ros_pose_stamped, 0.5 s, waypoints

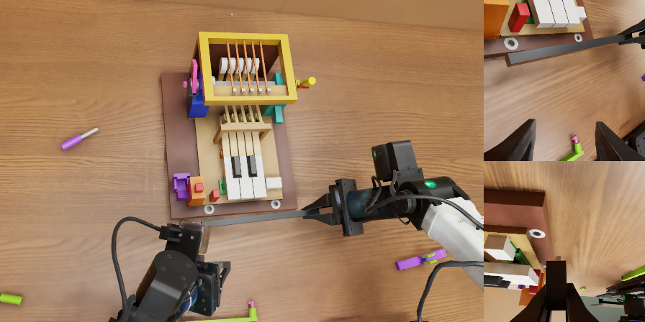R 258 -114 95, 3 63 -77, -99 -6 -8, 12. L 169 87 141, 40 -62 -67, -26 -78 57, 44. Camera 140 206 860, 27 -23 -93, -6 -97 23
right_pose: {position: {x: 0.2582, y: -0.1135, z: 0.0952}, orientation: {x: -0.695, y: 0.635, z: 0.217, w: 0.258}}
right_gripper: {position: 0.0122}
left_pose: {position: {x: 0.1688, y: 0.0869, z: 0.1413}, orientation: {x: 0.913, y: -0.055, z: 0.239, w: 0.325}}
left_gripper: {position: 0.0443}

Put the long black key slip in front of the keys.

right_pose: {position: {x: 0.2792, y: -0.0968, z: 0.0692}, orientation: {x: -0.665, y: 0.641, z: 0.277, w: 0.265}}
right_gripper: {position: 0.0000}
left_pose: {position: {x: 0.1693, y: 0.0877, z: 0.1417}, orientation: {x: 0.913, y: -0.056, z: 0.240, w: 0.326}}
left_gripper: {position: 0.0449}
